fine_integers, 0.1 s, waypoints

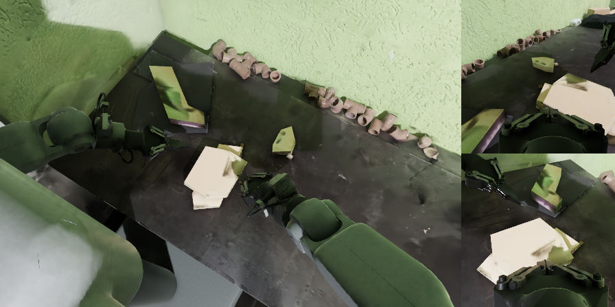R 358 -120 85, 24 67 -70, 94 -35 -1, 0. L 360 45 89, 55 -67 -50, -78 -63 -1, 0. Camera 105 -247 872, 35 21 -91, 51 -86 0
35753,-11988,8537,-20899,-14522,-8717,0,35976,4481,8905,21614,-10436,12600,0

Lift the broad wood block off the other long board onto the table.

35452,-13421,8542,-21001,-14602,-8610,0,34741,3873,8441,21491,-10593,12341,0
